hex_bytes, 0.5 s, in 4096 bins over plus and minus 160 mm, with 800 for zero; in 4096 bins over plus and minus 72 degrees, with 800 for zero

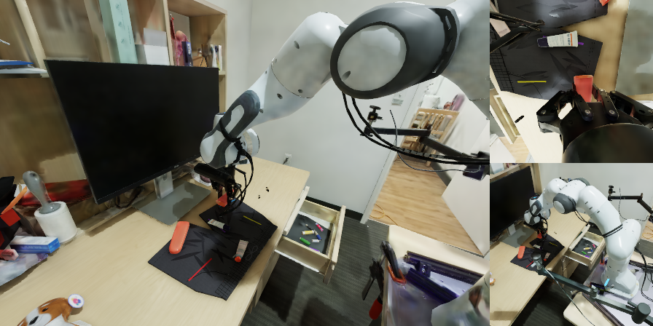R -52 486 630, -1 100 1, -84 -1 54, 41. Camera 526, 3 45 89, 100 -6 0

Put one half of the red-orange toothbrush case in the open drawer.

5493DF7718157FB665FC2
